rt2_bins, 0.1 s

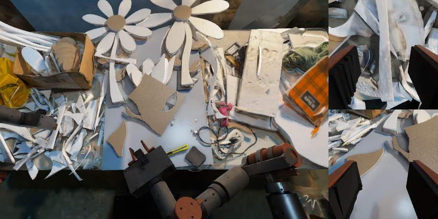R 534 13 189, 68 47 -56, 57 -82 0, 40. L 622 407 112, 2 0 -100, -9 -100 0, 42. Base. Camera 500 -74 783, 29 -1 -96, 2 -100 1

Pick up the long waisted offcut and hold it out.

0 128 128 128 128 128 128 113 128 128 128 128 128 128 105 128 128 128
